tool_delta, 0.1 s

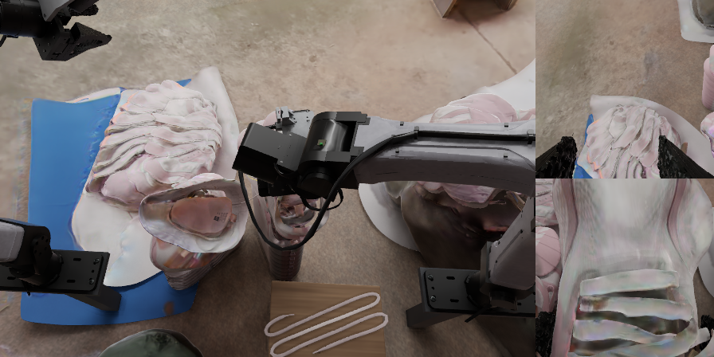R 46 600 327, -5 86 52, 99 -1 12, 87. L -267 427 491, 56 63 54, 42 35 -84, 52. Camera 1085, 0 89 46, 100 0 0

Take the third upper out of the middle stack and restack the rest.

R508503468500500500496 L500500500500500500499
